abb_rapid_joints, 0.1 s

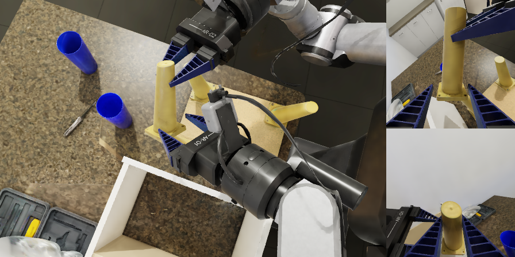R joints -49 -22 -7 -103 -86 62 -101, 491 14 360, 41 90 13, 86 -33 -39, 33. L joints 54 137 92 -136 59 58 33, 453 79 312, 82 -33 -47, -52 -76 -38, 63. Camera 383 179 852, 7 -19 -98, -94 -33 0
T_ROB_R: MoveAbsJ [-49.0,-21.5,-6.9,-103.1,-86.3,62.0,-101.0], vmax, fine, tool0;
T_ROB_R: g_MoveTo 33.2;
T_ROB_L: MoveAbsJ [54.3,136.8,91.6,-136.0,59.3,57.7,32.8], vmax, fine, tool0;
T_ROB_L: g_MoveTo 62.6;

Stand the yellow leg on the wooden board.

T_ROB_R: MoveAbsJ [-46.5,-23.2,-6.8,-106.5,-86.1,63.7,-102.2], vmax, fine, tool0;
T_ROB_R: g_MoveTo 0.0;
T_ROB_L: MoveAbsJ [51.7,132.3,92.9,-132.5,74.1,57.3,39.1], vmax, fine, tool0;
T_ROB_L: g_MoveTo 63.6;
